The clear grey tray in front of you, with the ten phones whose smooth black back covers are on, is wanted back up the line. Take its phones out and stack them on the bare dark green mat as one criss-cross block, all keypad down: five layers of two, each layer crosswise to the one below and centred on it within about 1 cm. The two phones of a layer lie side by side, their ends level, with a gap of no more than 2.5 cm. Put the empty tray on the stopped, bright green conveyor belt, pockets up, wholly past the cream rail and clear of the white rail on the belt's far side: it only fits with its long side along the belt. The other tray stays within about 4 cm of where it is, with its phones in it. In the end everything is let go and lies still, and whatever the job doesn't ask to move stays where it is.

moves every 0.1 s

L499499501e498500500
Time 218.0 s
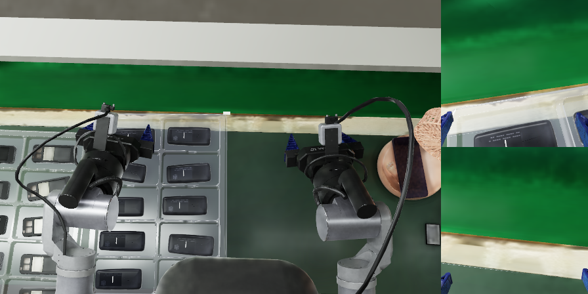C576 R551758320490561579599501512104e558720202 L442756327514559580598502481104e426721208

L498498504502500501500e492499500
L496496509505501502500e484497501
L496495512508502502500e477495501
L496494513509502502500e470492502
L497495512509504503500e466489503
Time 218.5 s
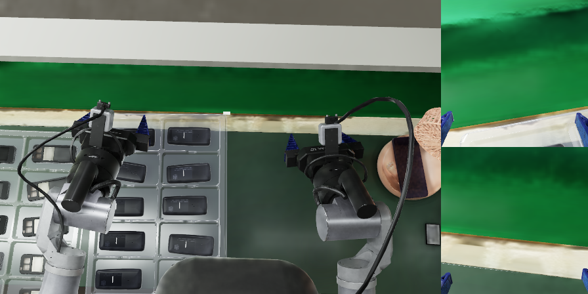C576 R551758320490561579599501512104e558720202 L439753333515548586598507480104e415718209

L500495510510507502500e463486504
L501496506510509501500e460482505
L503500499508511501500e459478505
L504503493506513500500e460475506
L504507487504515499500e462472507
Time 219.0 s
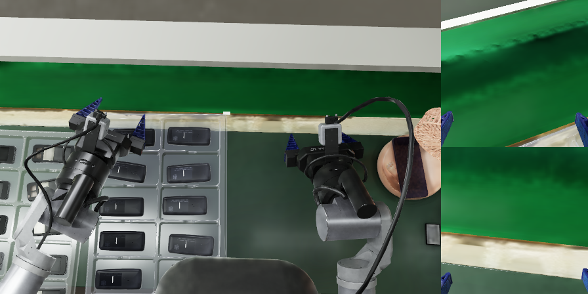C576 R551758320490561579599501512104e558720202 L441751334532533589592510463104e395707212

L501510481502515499500e465470507
L498512475499515499500e469469506
L496514471496515499500e472468507
L492514470494513499500e477470506
L490512471494511499500e481473505
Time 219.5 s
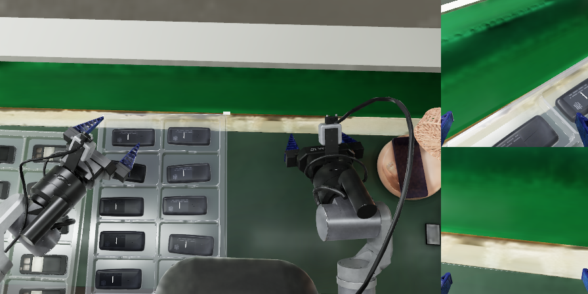C576 R551758320490561579599501512104e558720202 L439756320555535576580505440104e380692216

L490510474494509499500e486478504
L491508480495506499500e490483503
L494504488497504500500e495490502
L498502495e498496501
hold
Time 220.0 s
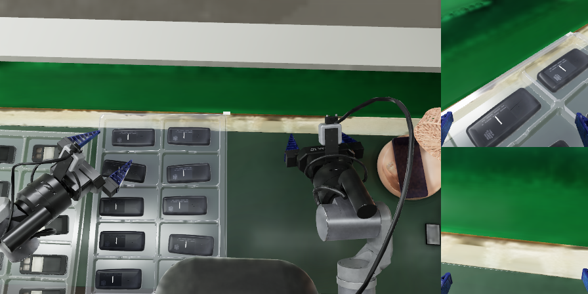C576 R551758320490561579599501512104e558720202 L436758313561539569574500433104e376685217

hold
hold
hold
R503500493499497500460 L499502499498503501460
R506500486497493499460 L498504498497506502460
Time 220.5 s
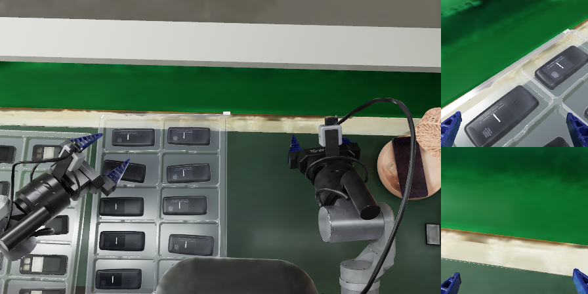C576 R551758319487562578599501516080e561719201 L436759313563541566572500431080e376684220

R513501476495489498467e549485490 L497506497496511505468
R514500470494486498486e556478487 L497509494494515507487
R511501480496491497500 L497505498496509505500
R510501481497491498500 L497505498497509505500
R511501471495486498500 L498508495495513506500
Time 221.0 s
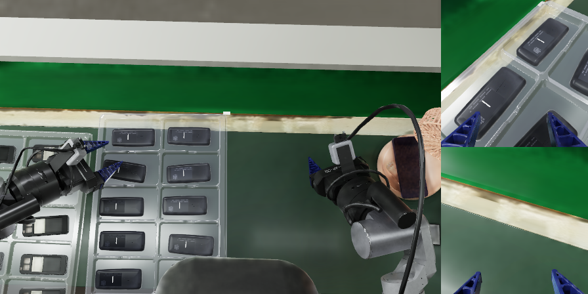C576 R555758306472568568593501537057e581711196 L435762310571552548556499417058e375676232

R514501479496491497500 L496504500497509505500
R511500480496491497500 L497505498498509505500
R511500471495486497500 L497508494496513507500
R512501480496491497500 L497504499497509506500
R512501480496491497500 L497504500498509506500
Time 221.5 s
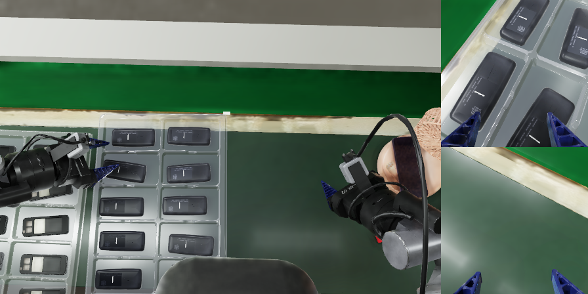C576 R560758294463574556584501554057e593701191 L433765309572562531540500408058e377672241

R512501471495486496500 L497508494497514507500
R513502479497492496500 L498504499498509505500
R511502479497491497500 L498505499499509505500
R512501471496486496500 L498508495498514508500
R513501480497491496500 L499505498498509505500
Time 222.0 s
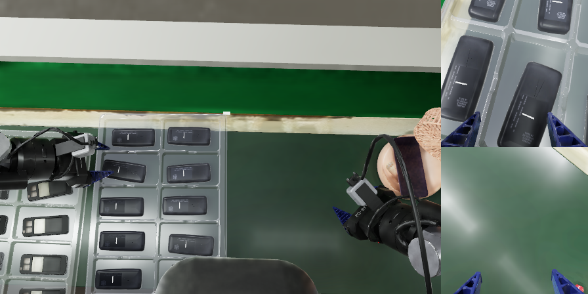C576 R565759281458580542570500571057e601691188 L432768307569571514520500402058e380671249

R511501480497492497500 L499503499499508505500
R511501475496489496500 L498507495499511507500
R512501478497491496500 L501504498500510505500
R509500483498492497500 L500504498499508504500
R507501484498493497500 L499504498499507504500
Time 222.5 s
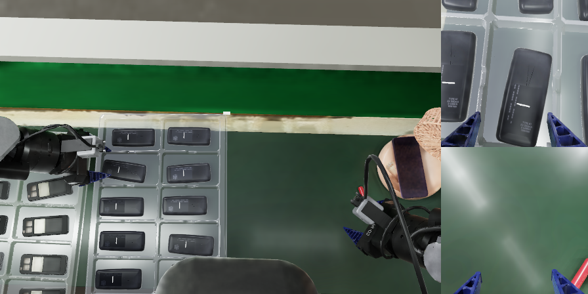C576 R569759270456584531557500582057e604684186 L431770305563578502503500400058e383671254

R507501487498494497500 L500503499500506504500
R505500489499495498500 L500503498500505503500
R504500492499496498500 L501502498500504502500
R503500492499497499500e507487501 L500502499500503502500
R502499494499497499500e507486502 L501502499500503501500
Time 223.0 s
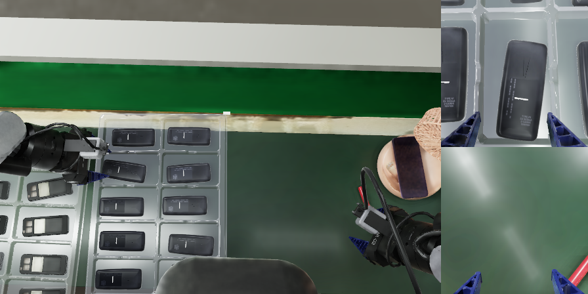C576 R572759266457586526551500586057e606680185 L430772304559581498496500400058e385670256

R502501496 L501504498500506503500
L499506497500509506500
L499505497500510506500
L500503498500506503500
Re503495501
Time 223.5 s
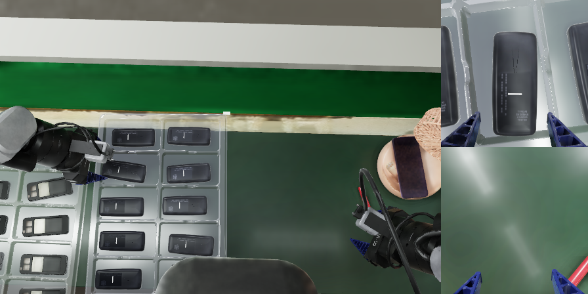C576 R572759265457587525550500587057e607678186 L429774303552585491484500401058e387670259

Re502495501
hold
hold
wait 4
L507507500
L514514500
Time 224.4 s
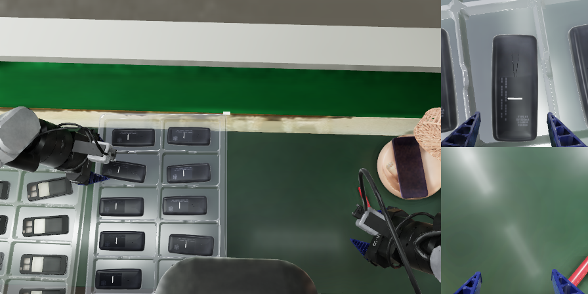C576 R572759265457587525550500587057e607678186 L431775303552585491483500401058e388671260

L512515500
L504514499
L500514499
L500513499
L500509500
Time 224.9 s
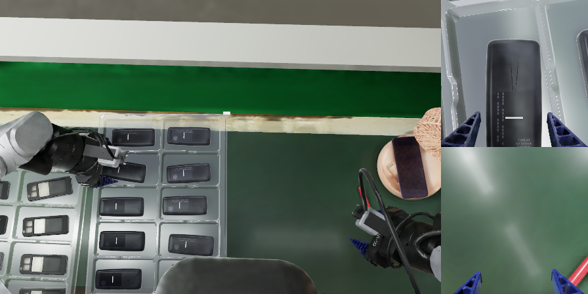C576 R572759265457587525550500587057e607678186 L434782303552585490483499401058e391676261

L500505501
L500503501501500500479
L500502501501500500479
L501501501500499499489
L501500501500499499490
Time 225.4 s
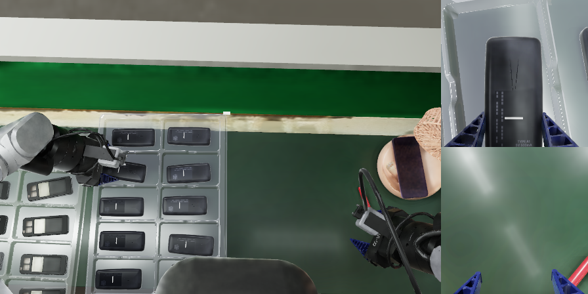C576 R572759265457587525550500587057e607677186 L433783303552585491483500401047e391676261

L502489500500500500490
L504477500
L516475499501498500490
L528480495501495499490
L531483491500496499490
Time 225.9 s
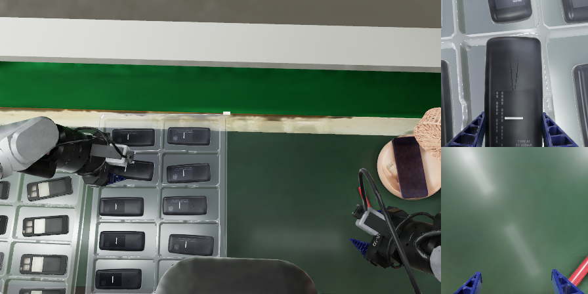C576 R572759265457587525550500587057e607677186 L441774301552585494489500401047e388669260

L531490492500496500490
L535496492500495499490
L536499490500494499490
L525499493500497499490
L526498493500497499490
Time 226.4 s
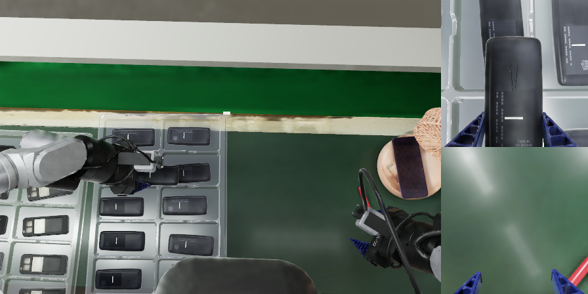C576 R572759265457587525550500587057e607677186 L456773298553585499499500400047e389665263

L531500494500494500490
L539499490500495499490
L525499493500497500490
L524499492500497500490
L530501493500494500490e514503510
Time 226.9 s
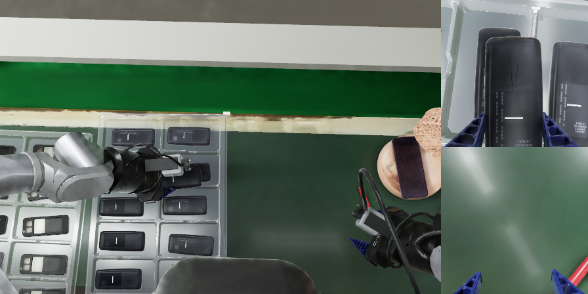C576 R572759265457587525550500587057e607677186 L470773295552585505509501400047e397662270

L537500489500496499490e509516504
L526500493499496499490
L528499493499496499490
L531501494500494500490e505528496
L539499489500494499490e508533495
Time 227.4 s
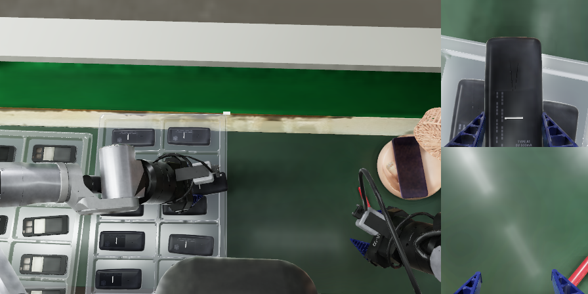C576 R572759265457587525550500587057e607677186 L486774291551585510519501402047e401672270

L525500493499495499490
L526499494499496499490
L529501494500493500490
L537500491500494499490
L524501493499496500490
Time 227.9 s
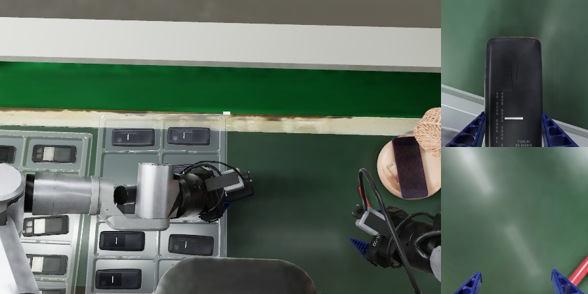C576 R572759265457587525550500587057e607677186 L501774286551585515528500404047e409684270

L524501495500495500490e516521496
L529503496500493500490e522526494
L535501491499494499490
L522501496500495500490
L518501496500496500490
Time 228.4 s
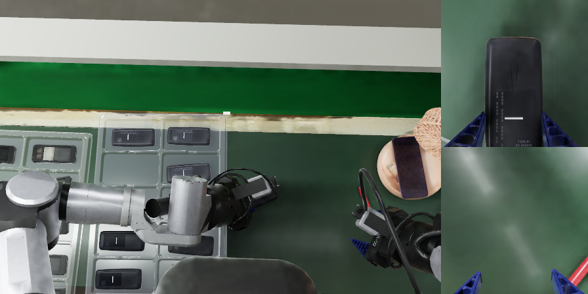C576 R572759265457587525550500587057e607677186 L515775283549585520537500407047e419693268

L517502497500496500490
L517501497500497500490
L512502499500497500490
L510501499500497500490
L507501499
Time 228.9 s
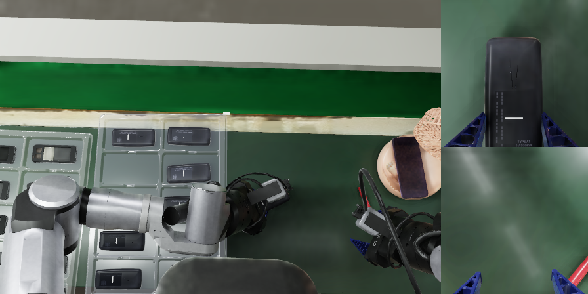C576 R572759265457587525550500587057e607677186 L522775281549585522541500409047e426697267

L507501499499498500490
L506501500
L506501500500498500490
L506501500e506507495
L504500499e504506495
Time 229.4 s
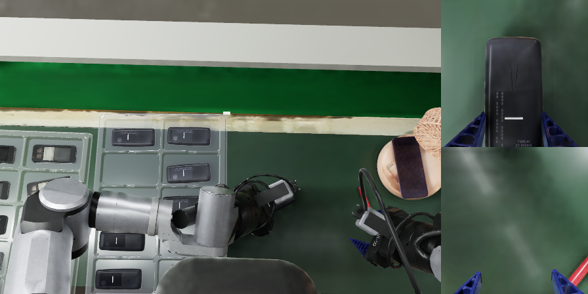C576 R572759265457587525550500587057e607677186 L525776280548585523543500410047e430699266

hold
hold
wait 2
L503507504
L508514507
L507516506
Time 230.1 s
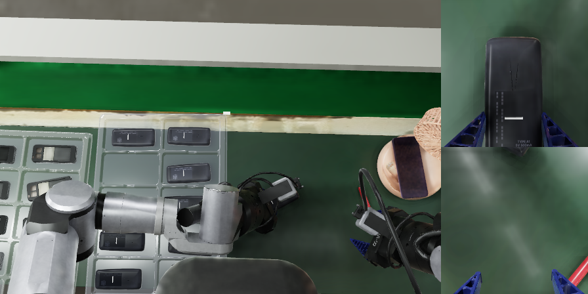C576 R572759265457587525550500587057e607677186 L528779283548584523543500410047e432700265

L505515503
L502512501
L500509499
L499506499500500500514
L500503499500500500511
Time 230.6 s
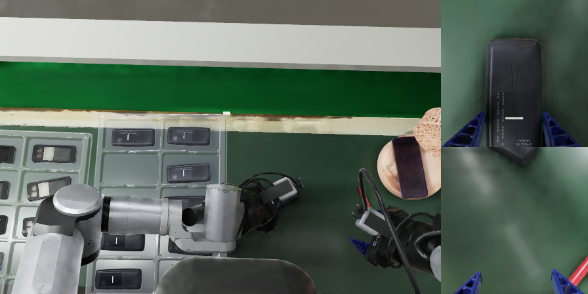C576 R572759265457587525550500587057e607677186 L528783283548585523544500410054e434701264

L500490499500500500506
L500479499
L488477506500502500500
L475482512499504501500
L474487513499503502500
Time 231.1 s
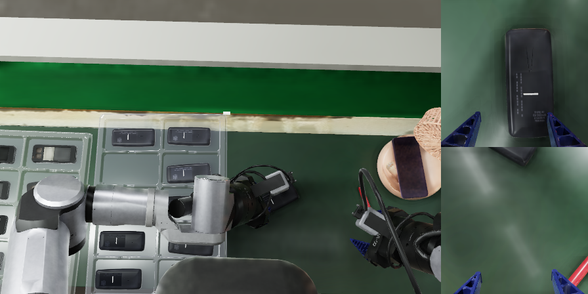C576 R572759265457587525550500587057e607677186 L522776285547586520541500409057e428696268

L477491513500504501500
L472497513500505501500e475490500
L466500516500504502500e474490499
L481500508
L480499509499502501500
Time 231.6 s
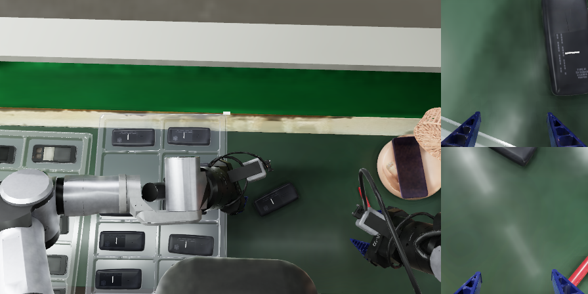C576 R572759265457587525550500587057e607677186 L509774291546587516534500406057e417691269

L473498511499504501500
L465500517500503502500
L479501509
L479500511500502502500
L472500512500504502500
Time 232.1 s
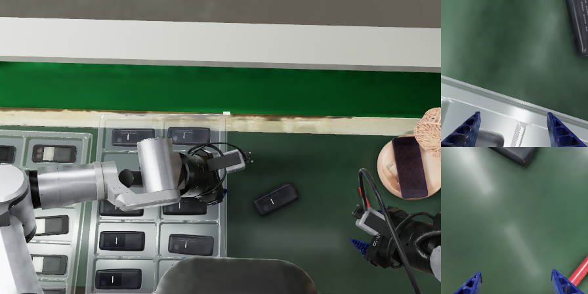C576 R572759265457587525550500587057e607677186 L496774297545588512527499404057e410684270

L464501518500503503500
L478501510
L479500511500502501500
L472501512500504501500
L463502518500503503500e487493495
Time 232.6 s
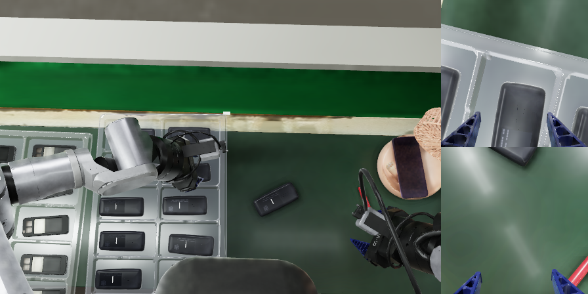C576 R572759265457587525550500587057e607677186 L482774304543590509521500402057e404679269

L478501510
L478501510500501501500
L471502511500504502500
L463502518500503503500
L478501511
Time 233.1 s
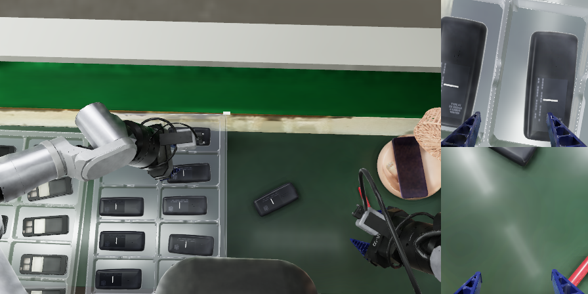C576 R572759265457587525550500587057e607677186 L469775310541591506514500401057e400677268

L478501511500501502500
L472502512499503502500
L463503516500503502500
L476502510
L477502510499501502500
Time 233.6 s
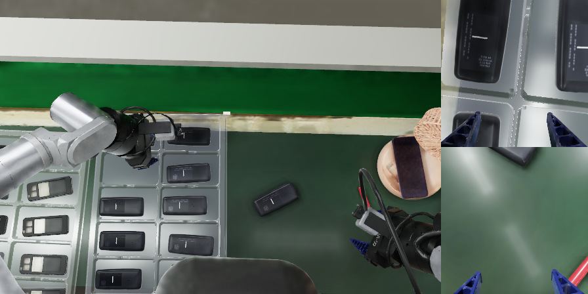C576 R572759265457587525550500587057e607677186 L457776315539592503508500400057e399677267

L472501512499503502500
L467502515500502502500
L478501510
L483502507500501501500
L485501506500502501500
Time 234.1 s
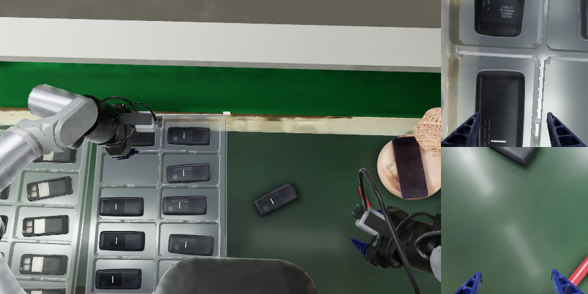C576 R572759265457587525550500587057e607677186 L445777321536593501503500400057e400677267

L484501506499501502500
L487501506
L491500506500501500500
L492500505
L493500504
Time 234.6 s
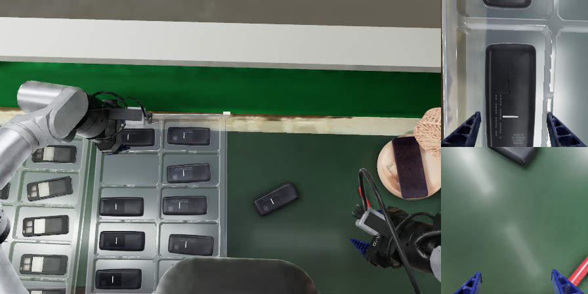C576 R572759265457587525550500587057e607677186 L439777323535594500501500400057e401678268

L493500503500500501500
L494500503
L494500503500501500500
L496499502
L499499502
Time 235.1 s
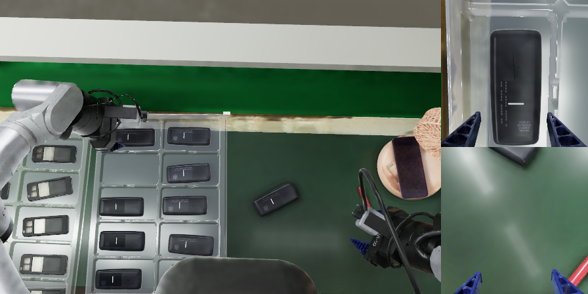C576 R572759265457587525550500587057e607677186 L437778324534594500500500400057e402678268

hold
hold
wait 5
L503505500
L506510500
L505513500
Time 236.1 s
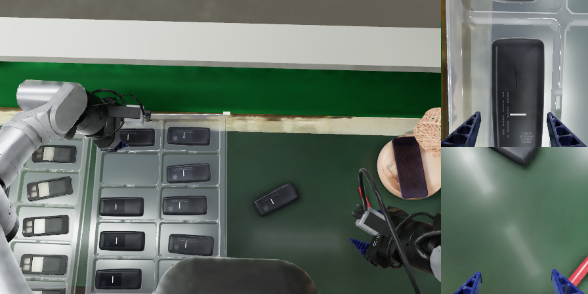C576 R572759265457587525550500587057e607677186 L439779325535594500500500400057e404680269

L500514499
L498510499
L498506500
L499504500501500501479
L500503499501500501479
